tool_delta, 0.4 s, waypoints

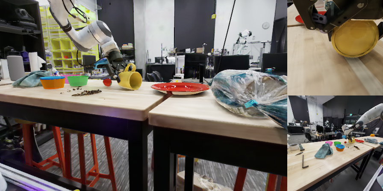R -91 106 864, 43 81 -40, -69 1 -73, 81. Camera 144, 0 21 98, 100 1 0

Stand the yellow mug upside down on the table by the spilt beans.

R529499456499437499460
